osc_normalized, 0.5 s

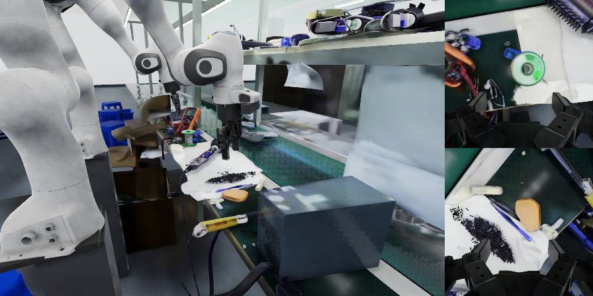R 448 -294 143, 5 -2 -100, -74 -67 -2, 75. L 421 254 173, 20 -2 -98, -15 -99 -1, 85. Camera 147 -904 399, 38 86 -34, 91 -41 0

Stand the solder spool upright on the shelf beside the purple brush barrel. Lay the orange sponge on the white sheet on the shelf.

[-0.012, -0.114, -0.246, -0.010, 0.012, -0.078, -0.77, -0.022, -0.011, -0.216, 0.002, 0.012, -0.013, -1.00]
